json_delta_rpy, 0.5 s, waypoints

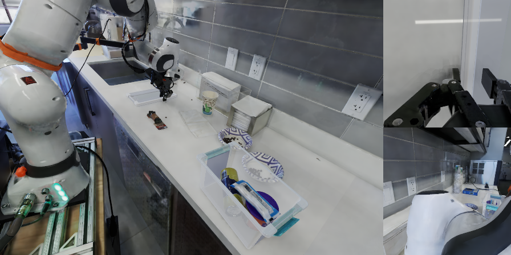R 456 483 18, -6 25 -97, -25 93 26, 35. Camera 188 -511 514, 36 74 -56, 92 -38 9

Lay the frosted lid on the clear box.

{"arm": {"position": {"x": -1.9, "y": -2.3, "z": 11.4}, "rotation": {"roll": -0.5, "pitch": 0.4, "yaw": 0.1}, "grip": 0.00}}
